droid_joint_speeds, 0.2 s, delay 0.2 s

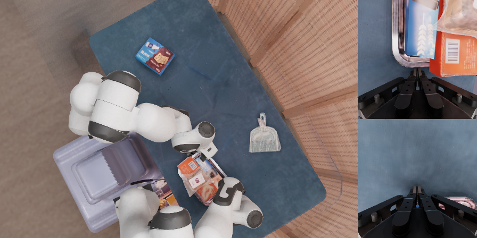R joints -19 15 1 -146 15 155 -4, 415 -368 28, -4 13 -99, -95 -31 0, 1. L joints -37 19 -7 -138 -34 154 14, 331 -98 29, -20 -21 -96, -92 -31 26, 2. Camera 272 -45 1383, 4 9 -99, 92 -39 0

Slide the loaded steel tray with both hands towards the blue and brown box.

[0.01, -0.02, 0.01, -0.03, 0.01, 0.01, 0.02, 1.00, -0.01, 0.02, 0.00, 0.04, 0.03, -0.02, -0.04, 1.00]
